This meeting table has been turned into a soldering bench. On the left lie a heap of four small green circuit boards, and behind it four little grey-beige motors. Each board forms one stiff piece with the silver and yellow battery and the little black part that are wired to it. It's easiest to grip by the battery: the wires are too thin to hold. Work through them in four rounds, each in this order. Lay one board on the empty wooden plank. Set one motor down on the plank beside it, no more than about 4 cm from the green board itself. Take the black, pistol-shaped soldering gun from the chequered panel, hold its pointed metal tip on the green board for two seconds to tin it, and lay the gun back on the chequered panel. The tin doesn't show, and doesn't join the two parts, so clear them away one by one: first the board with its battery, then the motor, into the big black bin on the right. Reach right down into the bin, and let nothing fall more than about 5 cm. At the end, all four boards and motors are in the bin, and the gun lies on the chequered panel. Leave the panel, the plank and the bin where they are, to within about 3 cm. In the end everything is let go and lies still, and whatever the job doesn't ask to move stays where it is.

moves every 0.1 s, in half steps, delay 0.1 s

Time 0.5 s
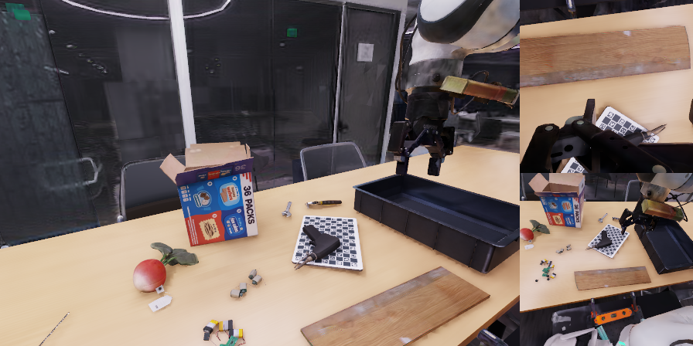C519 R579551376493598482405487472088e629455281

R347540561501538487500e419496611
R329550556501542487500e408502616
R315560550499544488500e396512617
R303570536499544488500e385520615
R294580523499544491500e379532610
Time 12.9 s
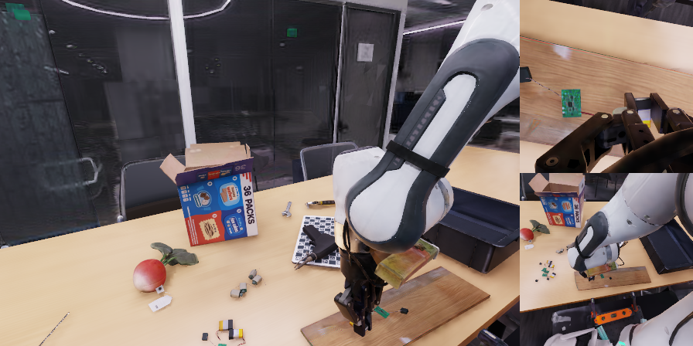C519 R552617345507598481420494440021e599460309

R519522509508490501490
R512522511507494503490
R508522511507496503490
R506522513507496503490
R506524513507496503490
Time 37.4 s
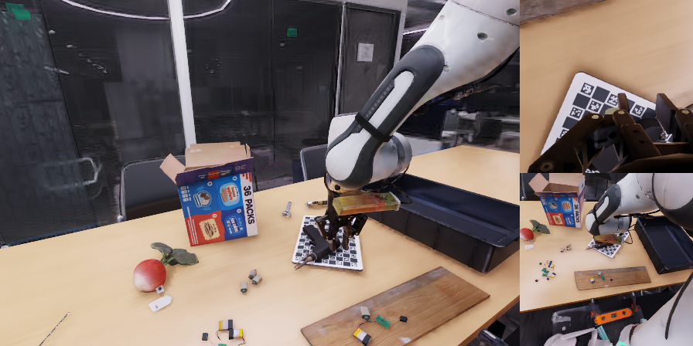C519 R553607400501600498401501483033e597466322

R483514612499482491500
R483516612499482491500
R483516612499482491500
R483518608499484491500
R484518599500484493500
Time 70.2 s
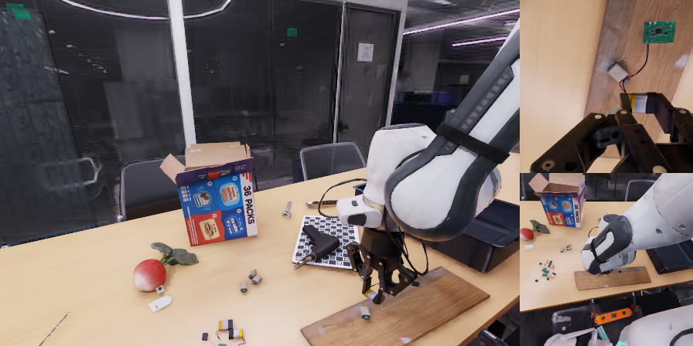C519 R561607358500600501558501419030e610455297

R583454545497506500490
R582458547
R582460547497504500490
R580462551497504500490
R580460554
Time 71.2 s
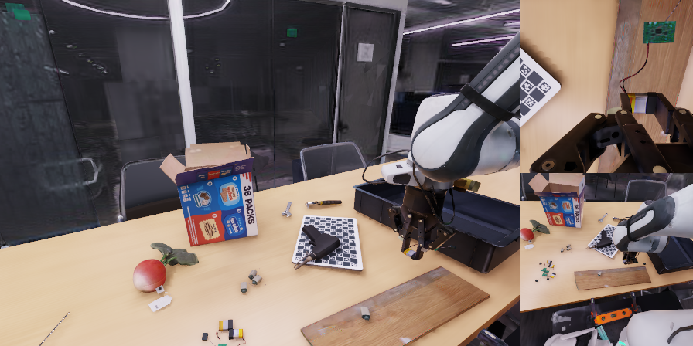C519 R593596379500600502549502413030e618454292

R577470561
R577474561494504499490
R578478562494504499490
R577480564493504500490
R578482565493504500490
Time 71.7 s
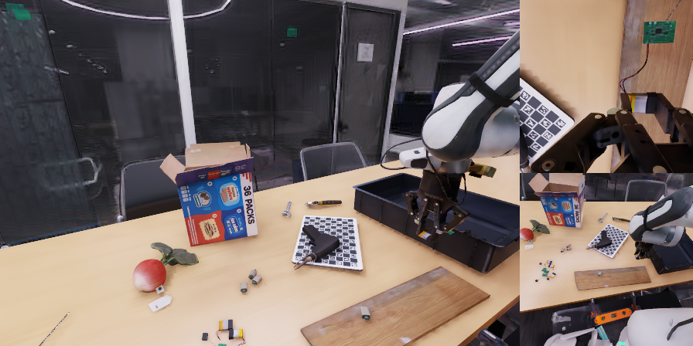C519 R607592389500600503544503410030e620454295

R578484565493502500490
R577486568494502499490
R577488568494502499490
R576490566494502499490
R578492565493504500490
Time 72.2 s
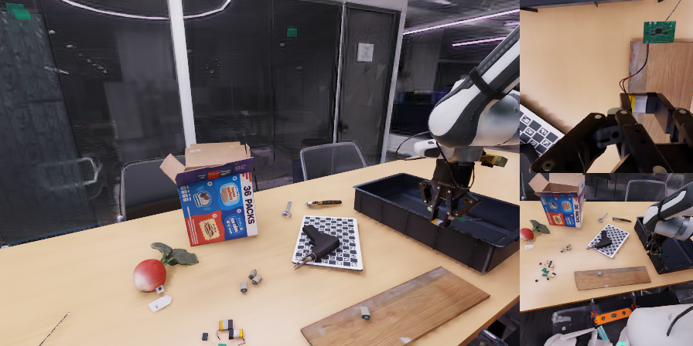C519 R620589399500600503541503409030e621455301

R579492567493504500490
R577494568494504502490
R576496569494502502490
R573502569492502503490
R570506568493504505490
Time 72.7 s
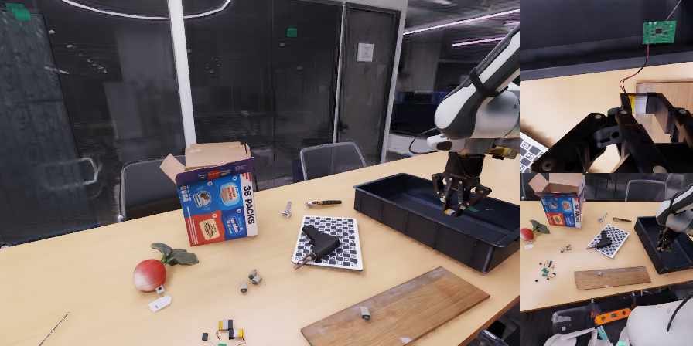C519 R636588410502600503536502407030e623457310

R566518569493506505490
R566526569495506506490
R558542565495504506490
R554556562495504506490
R542572553495502506490
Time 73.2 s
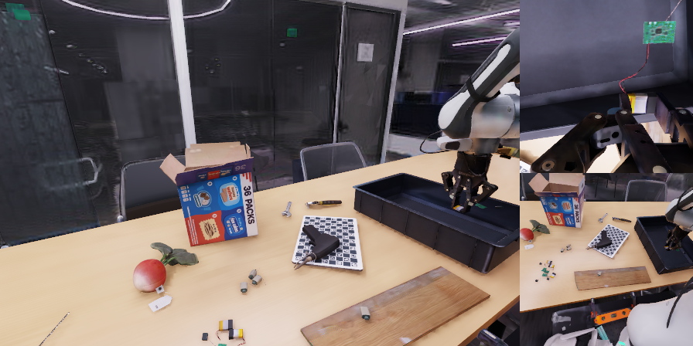C519 R652593421503600502531501405030e625463324

R533584550496500505490
R520594542499498506490
R508598536499496506490
R498574528499496506490
R491566526502496506490
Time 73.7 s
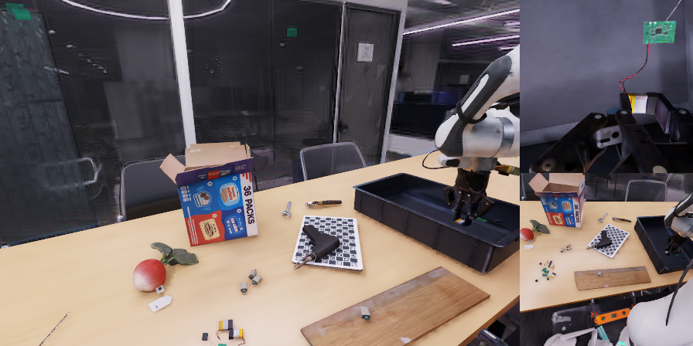C519 R657607424503600499530498405030e626470335

R487556524502498506490
R488552521503498508490
R488544518503498508490
R488540518503498508490
R488534518502498506490
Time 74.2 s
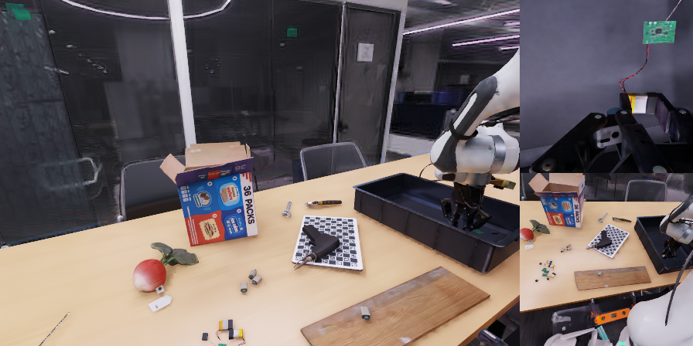C519 R658617425503600499530498405030e627475342

R487528519502498506490
R487526519502498506490
R487524519503498508490
R485524518503498508490
R487526516503498508490
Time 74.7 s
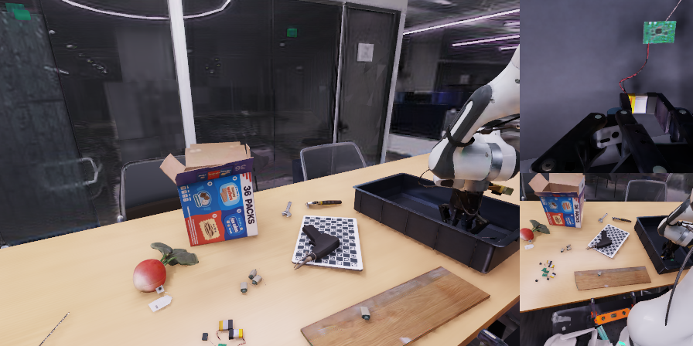C519 R658622425503600499530498405030e627477344

R487520516502498506490
R487516516502498506490
R487510516502498506490
R487506516503498508490
R486504515503498508490
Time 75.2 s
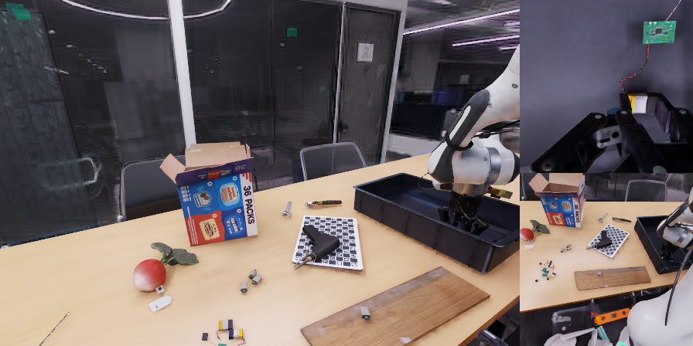C519 R658624425503600499530498405030e627479346

R486504515503498508490
R489504512502498506490
R494504509
R496504505
hold
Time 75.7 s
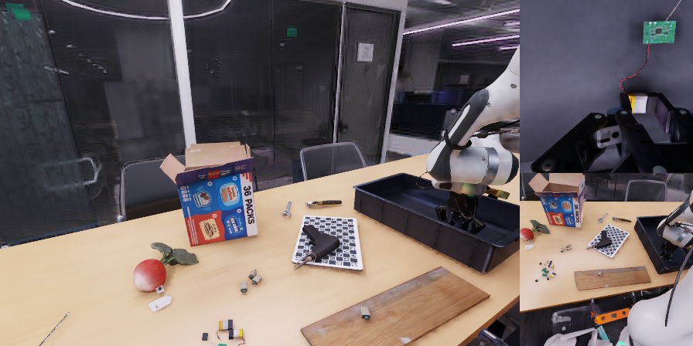C519 R656624427500600501531500405030e628479346

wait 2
R499498496
R499496496
R499496496
R499498496
R499498496
R499498496
R499498496
R499496496497500500520
R499496496497500500520
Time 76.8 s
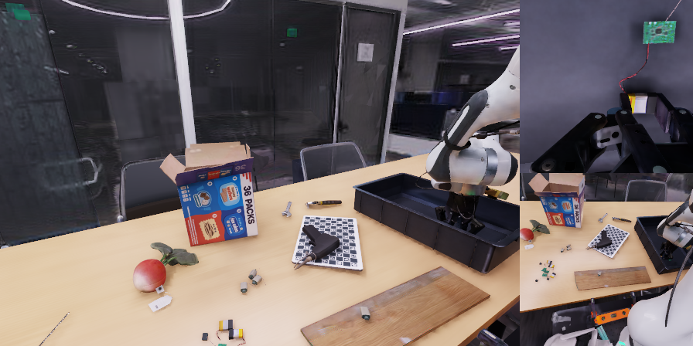C519 R656625428500600501531501405030e628480346

R499496498500500500520
R500494500500500500514
R500468500500500500505
R500442500
R502414499
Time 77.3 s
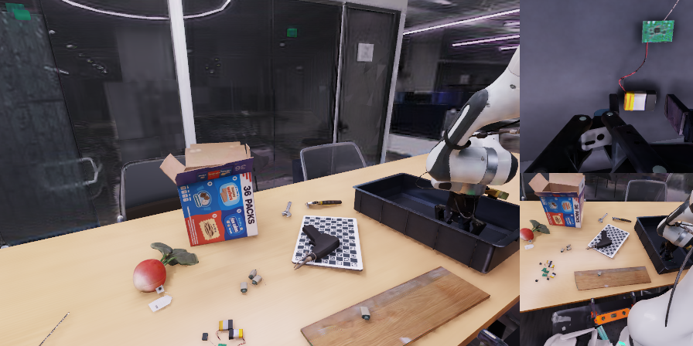C519 R656624427500600500531500405050e628479345

R503398498
R499392491
R493394483
R478404472
R465412461498504494500
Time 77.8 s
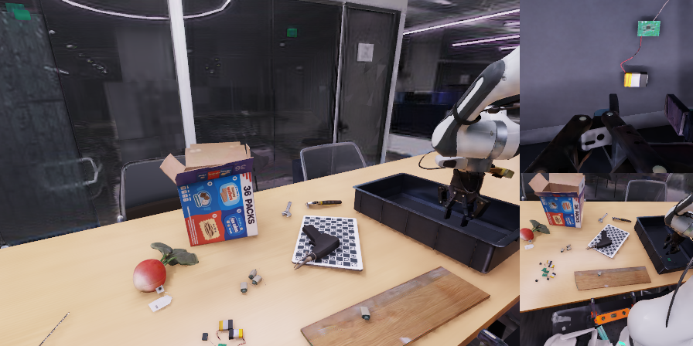C519 R655604429498600501532501405050e627470336

R452428453498520494500
R445440446499538496500
R437454439499550496500
R434464434499556496500
R428474429499556496500
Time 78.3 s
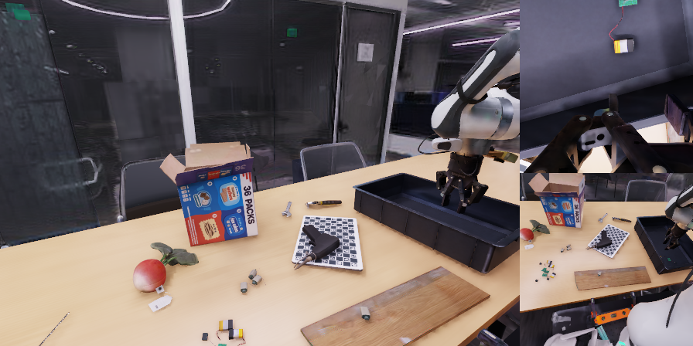C519 R646593423499600500516500401050e624464326

R424482426500554497500
R423488429500554497500
R424494431502554496500
R428498436504556495500
R429502440507556495500
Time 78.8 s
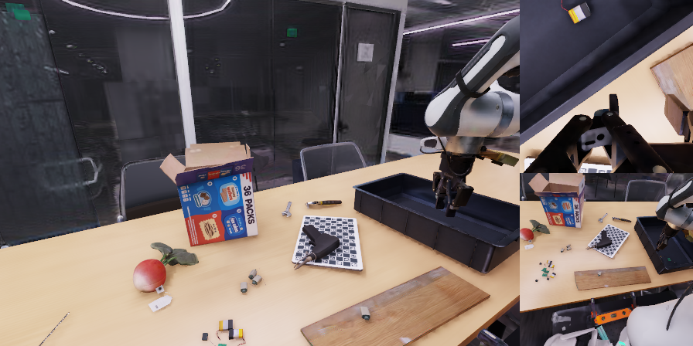C519 R632590412498600497483497401050e622459315

R427506441507558495500
R424506444507558495500
R423508442507558495500
R421508443508558497500
R421510443508556497500
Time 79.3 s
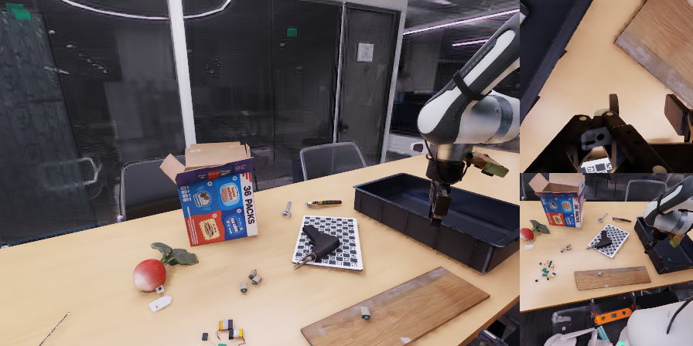C519 R616592400499600496447496415050e620456307

R421512443509556496500
R422514445509554496500
R422514445508552497500
R422514445508550497500
R422516448508550497500
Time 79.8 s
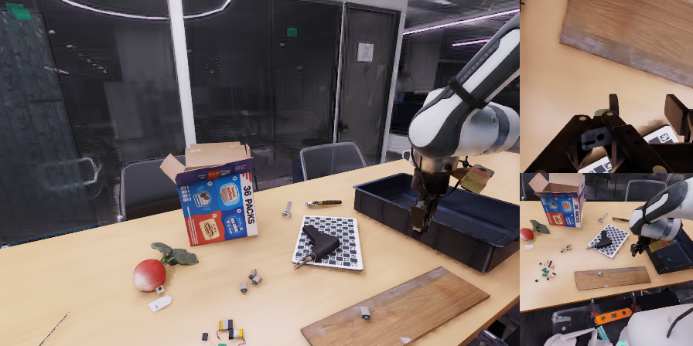C519 R601595390500600496422497437050e618455302

R422516448508550497500
R422518448509548499500
R422518448509548499500
R422520448509546499500
R420520446509546499500
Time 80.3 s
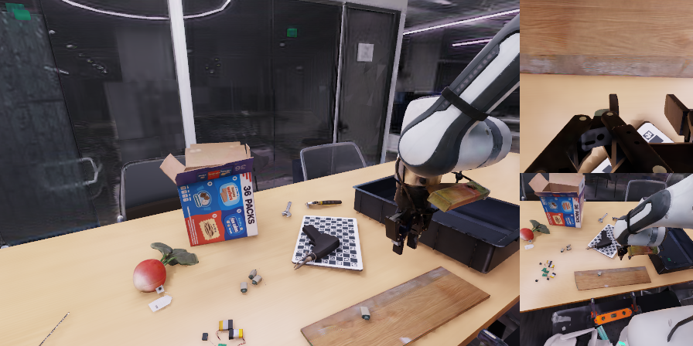C519 R587599381500600497408499460050e616455300

R420520446507544500500
R422522448507544500500
R424524451507542500500
R443518467506532501500
R448520471506528501500
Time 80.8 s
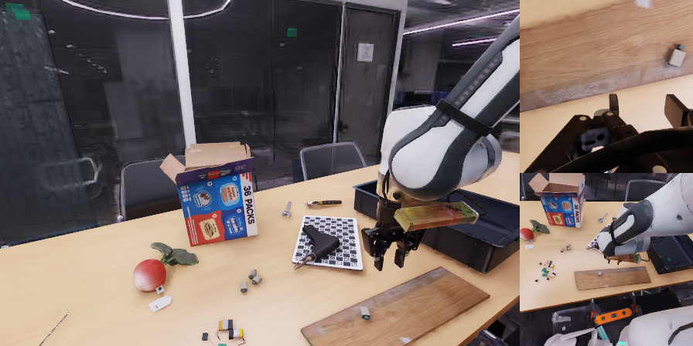C519 R573602370501600498401501485050e613455298

R454520476506528501500
R454522476506528501500
R458522478506522501500
R463520482506520501500
R468516486506516501500
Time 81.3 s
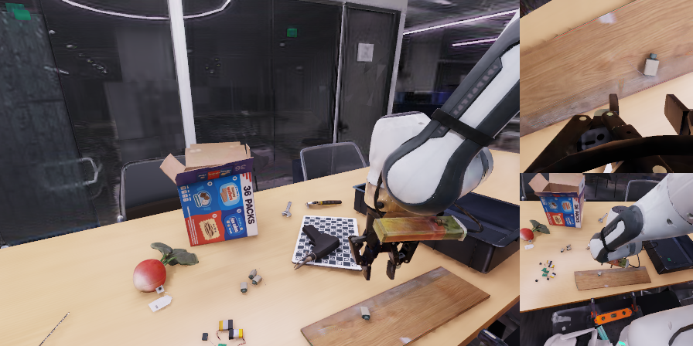C519 R566604365501600498400501500050e611455299

R472514488506514501500
R473512490506514501500
R473512490504512502500
R473512490504512502500
R474512491504512502500
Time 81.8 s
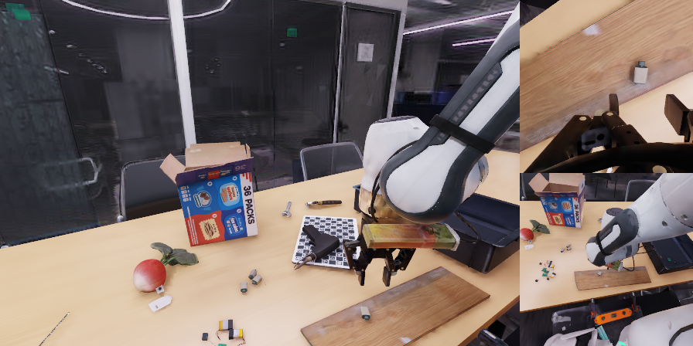C519 R562606363501600498400502509050e610456300

R478512493504508502500
R482510498504506502500
R486508500504504502500
R487506502504502502500
R487506502507502503500
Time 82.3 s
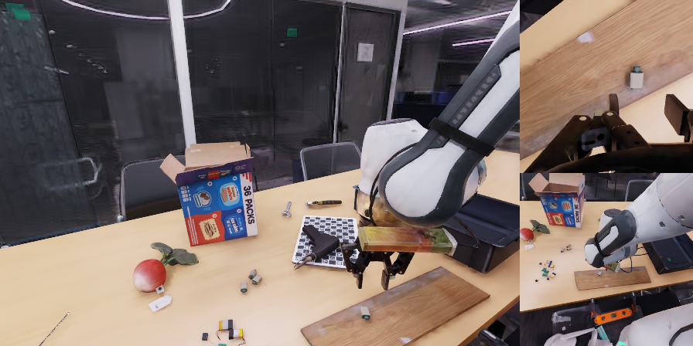C519 R561606362501600498401502512050e609456301

R487506502507502503500
R490506500
R495506496
hold
hold
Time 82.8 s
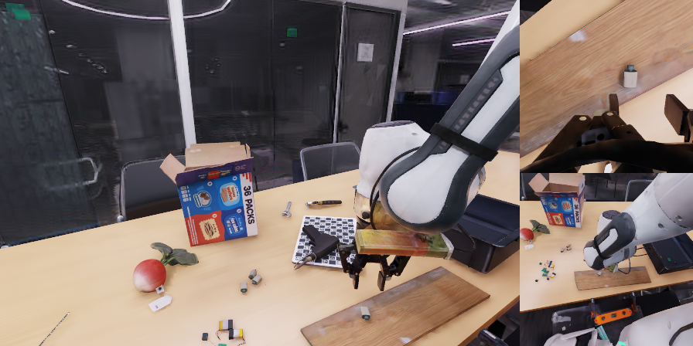C519 R559607362500600500401500513050e608456301

hold
hold
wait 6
R502524499500502500493
R500546497500502500493
R502552496497504500494
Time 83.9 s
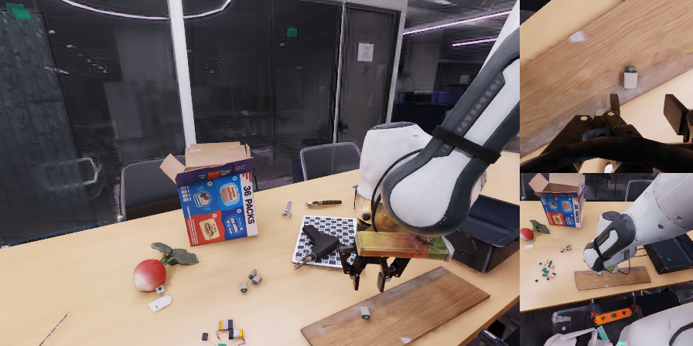C519 R559608362500600501401500513045e608456302

R500560497
R500560503
R499556508
R497550510
R495542511
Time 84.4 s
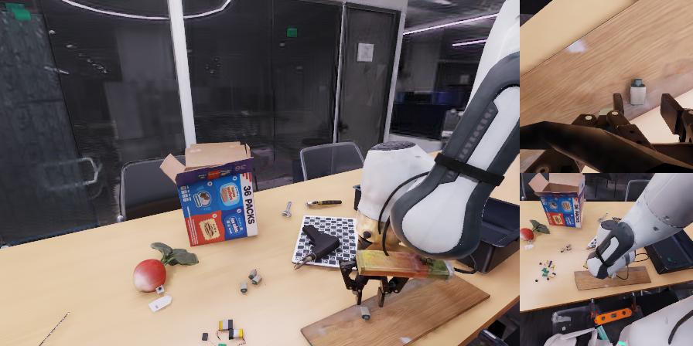C519 R560617360500600501401500514042e605459311

R491532511
R491528511
R491526511
R491528511
R492530510
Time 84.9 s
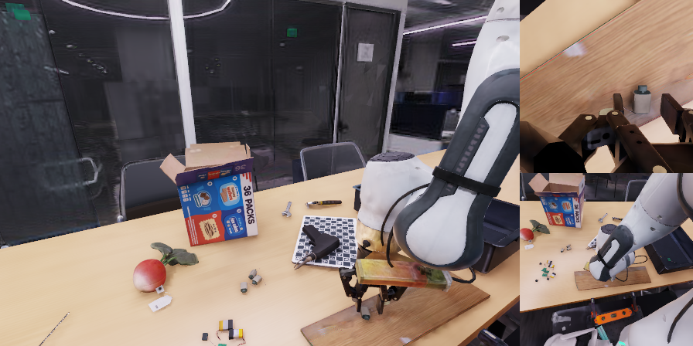C519 R560621360500600500401500514042e603461316

R492526510
R492520510
R494514512
R494510512
R494508512
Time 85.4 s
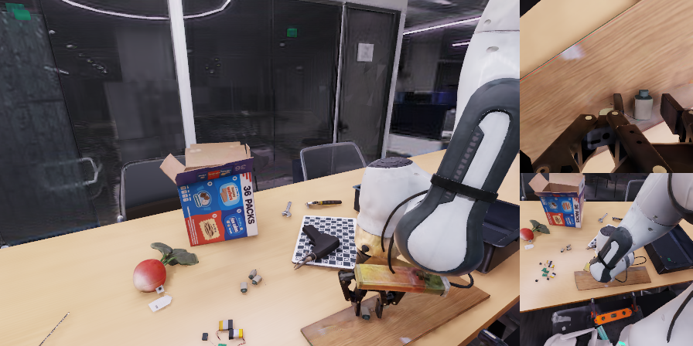C519 R560624360500600500401500514042e601462318

R495508511
R497508507
R500506503
hold
hold
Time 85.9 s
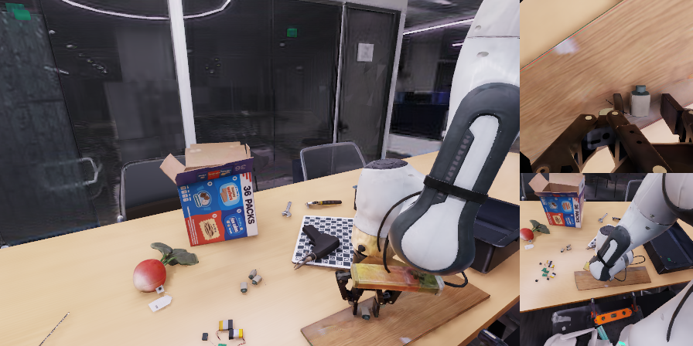C519 R559625362500600500401500514042e600463320

hold
R502496499
R502496499
R502496499
R502496499
R502496499
R502496499
R502496499500500500460
R502496499500500500460
R502496499500500500460
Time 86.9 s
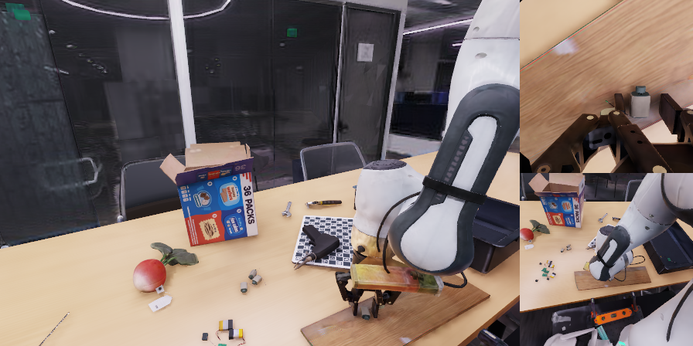C519 R559625362500600500401500514035e600464320

R502496499500500500469
R503498498500500500479
R502498496500500500482
R502498496500500500482
R504500495500500500482
R504500495
R502500496
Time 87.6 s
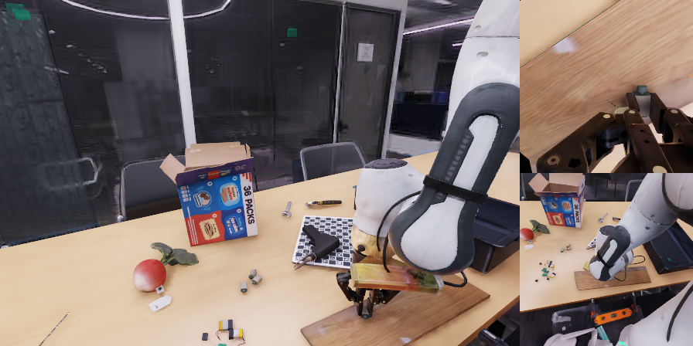C519 R559625362500600500401500514018e600463320

hold
hold
R501472502
R501446502
R516424513500504500490
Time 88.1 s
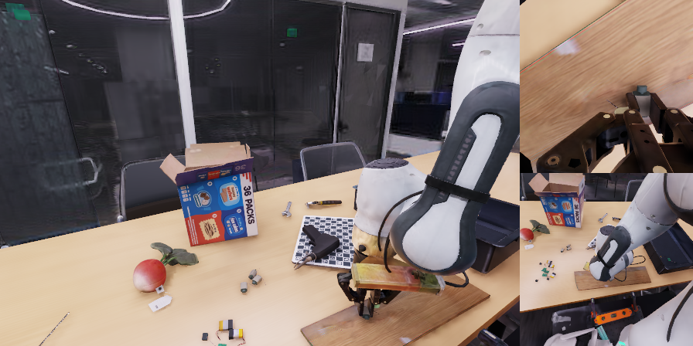C519 R559624361500600500401500515018e601463318

R533412526500506500490
R553418541502510499490
R566430549500512500490
R573446551500512500490
R575456555498512501490
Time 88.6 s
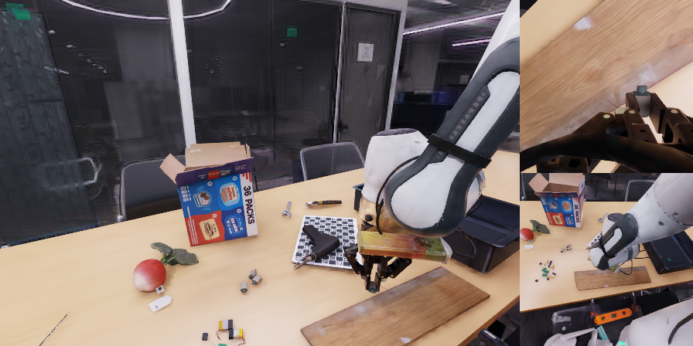C519 R566609368500600501403500523018e609457306

R576466559498512501490
R575470562498510501490
R573474566497510500490
R571474570496510501490
R571476573497512502490
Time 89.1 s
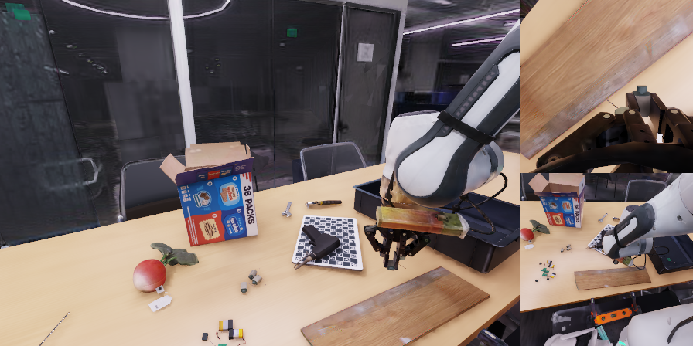C519 R581603378501600501405501531018e613456302

R570476575497512502490
R572478574497512502490
R570480575497514502490
R571484577497514502490
R571486577497514502490
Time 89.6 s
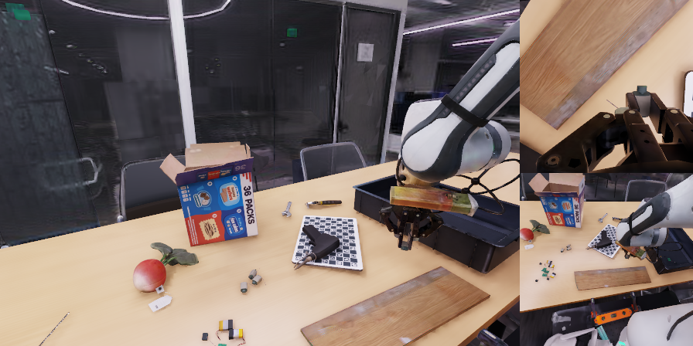C519 R593599389501600502408500540018e616456303

R572492579496512501490
R574496580496512501490
R573500583496512501490
R575502582496514501490
R576504584494514502490
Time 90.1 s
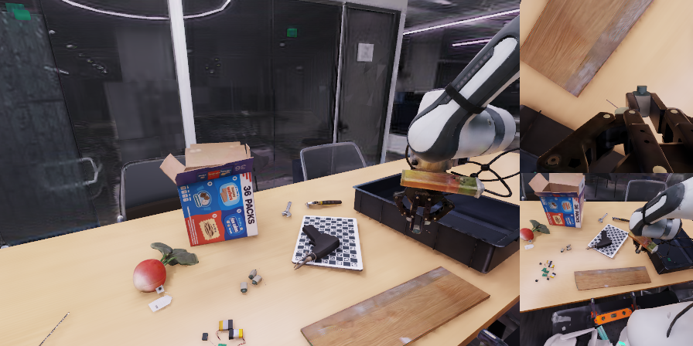C519 R608594401501600502414500550018e618456307

R576504584494514502490
R577504585494512502490
R577506585494512502490
R577508585497512502490
R577512585497514502490
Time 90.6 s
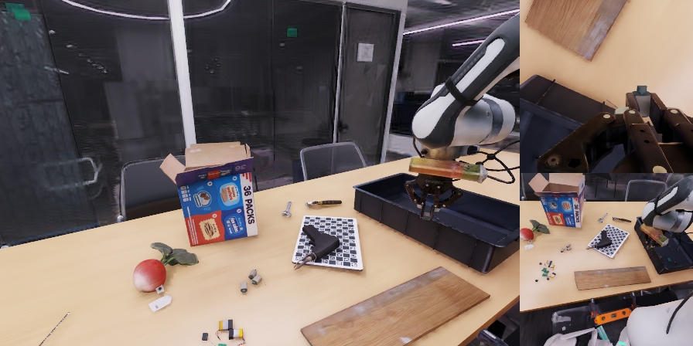C519 R620591412501600502419500558018e620458313

R577514585497514502490
R580518586494512502490
R580524586494512502490
R581530587494514502490
R578542587495516503490
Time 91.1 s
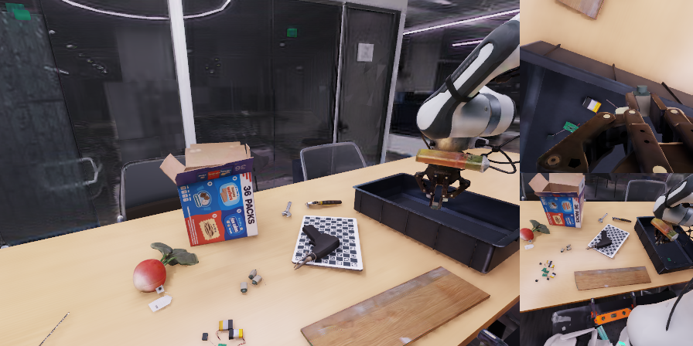C519 R634590424501600502425500567018e622462322

R577552585495516503490
R571570580497514502490
R567584575496510501490
R554602562496506501490
R545614557
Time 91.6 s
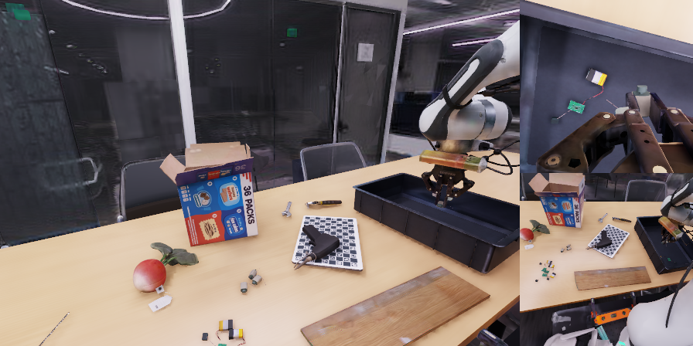C519 R647597435501600501434500575018e624469335

R532618546
R525614539
R517600532
R512586528
R508574526
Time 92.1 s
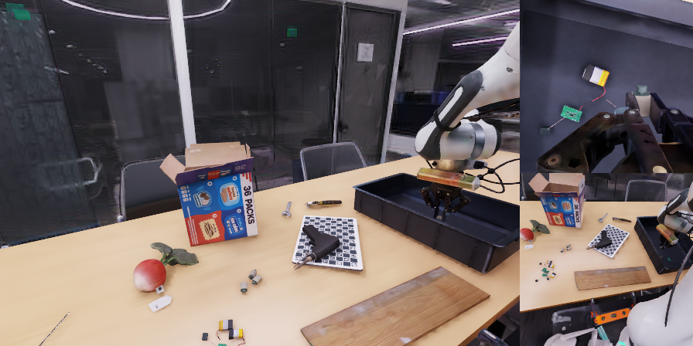C519 R650611437501600499435502576018e625477344

R507564524
R506558523502496503490
R508554521502496503490
R508552521502496503490
R508552519
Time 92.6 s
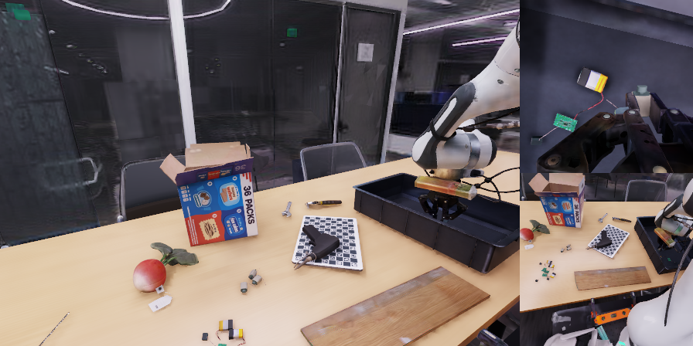C519 R650617438502600498434502575018e625480348

R508548519
R507546517
R505546518
R505542518
R505538518
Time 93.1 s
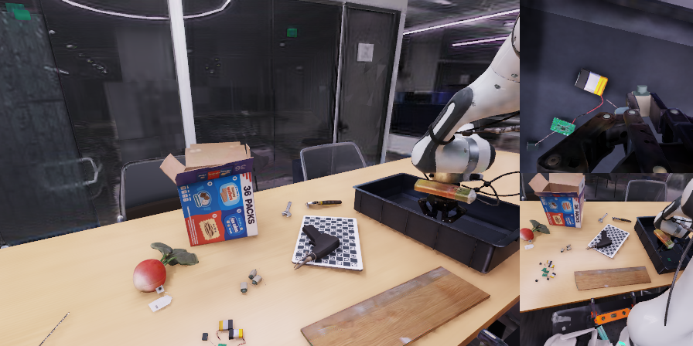C519 R650620438502600498434502575018e625482349

R507534517
R507532517
R508530514
R505522511
R502512506
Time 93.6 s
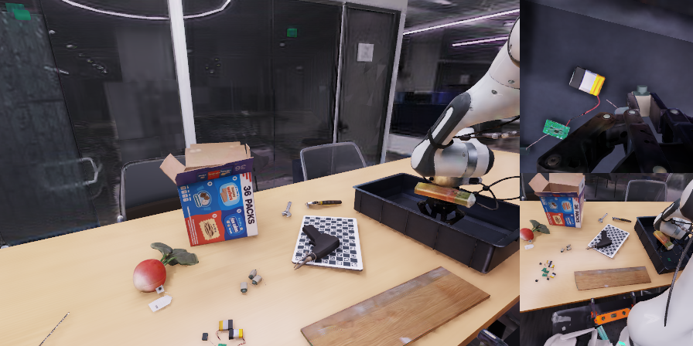C519 R651624440500600499433501575018e626484351

R498502504
R497494500
R498492497
R499494496
R498494494
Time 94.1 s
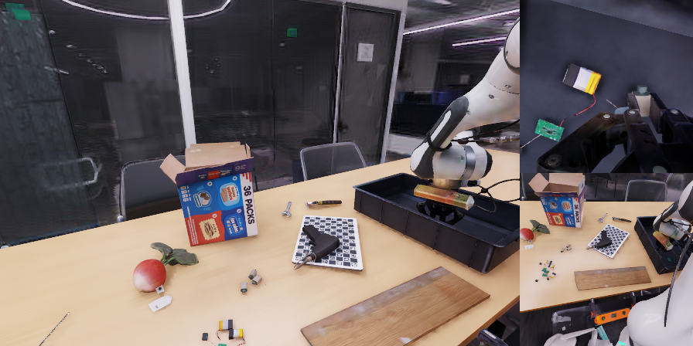C519 R651625441500600500433500574018e627486352

R498494494
R498494494
R498494494
R498494494
R500496493
R499498491
R499500491
R499500491
R498500494
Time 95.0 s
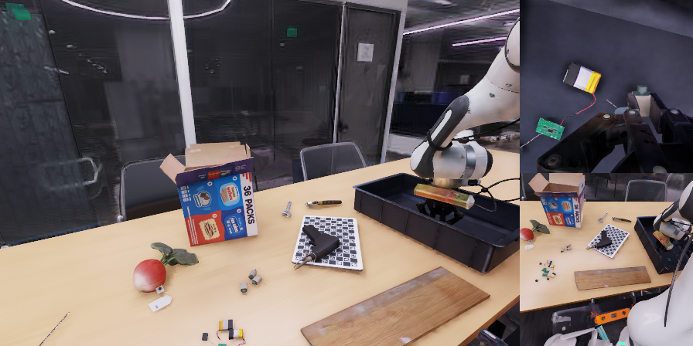C519 R651625441500600500433500574018e627486352

hold
hold
hold
hold
R500500500500500500519
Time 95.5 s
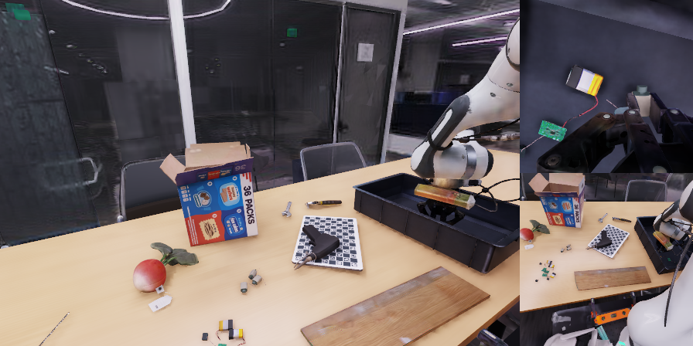C519 R651625440500600500433500574018e627485352

R500500500500500500519
R500498500500500500519
R500498500500500500512
R500472500
R500446500
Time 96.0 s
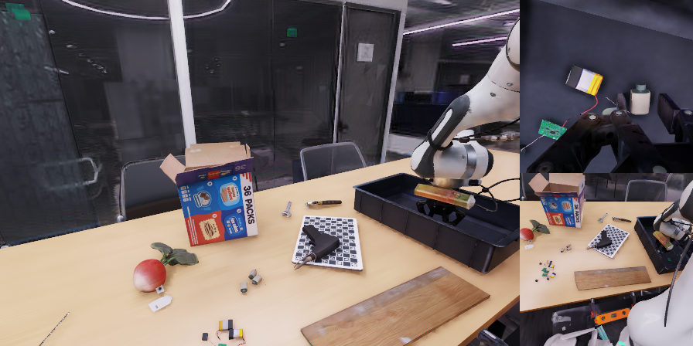C519 R651624441500600500433500574037e626485351

R498404497
R498372494
R482358478
R466356465
R450388450498496497500
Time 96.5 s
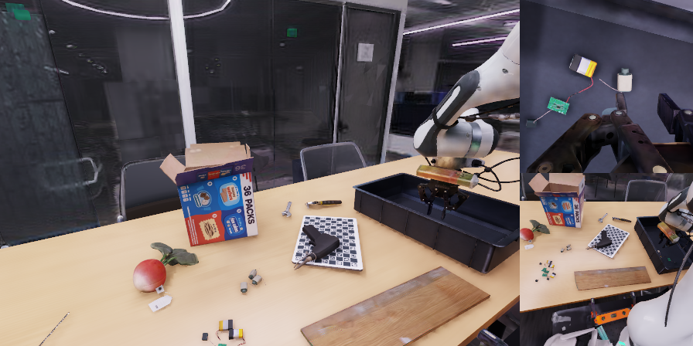C519 R649606442498600501433498574037e625477344

R440418442499492496500
R437444439498490494500
R436466437498490494500
R433478437498490494500
R433482440499490496500
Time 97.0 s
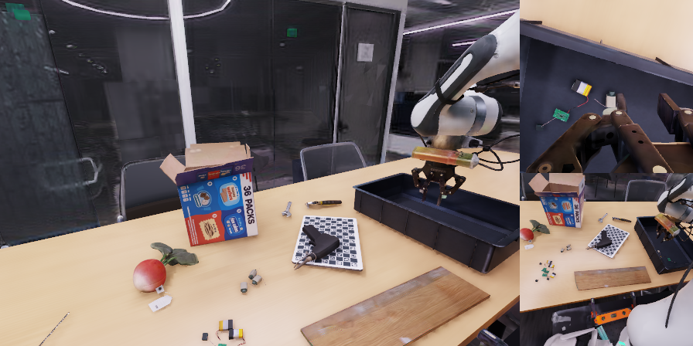C519 R636592433498600500428499570037e621466331

R430488442501490494500
R429490445502492496500
R427494449504492495500
R427496451507492495500
R428496453507492495500
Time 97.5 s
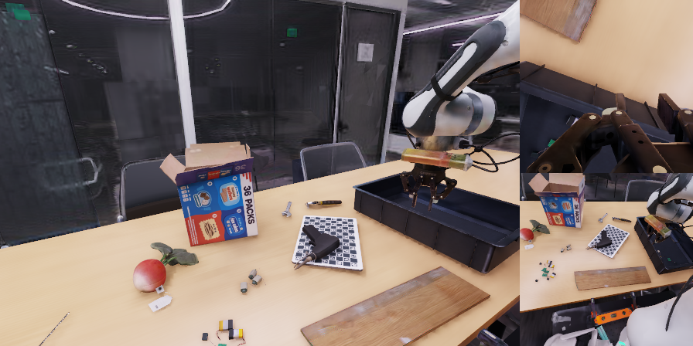C519 R621591421498600497423500564037e619462322

R429496455507492495500
R427496456507490495500
R427496459507490495500
R427496459508490497500
R427496459508492497500
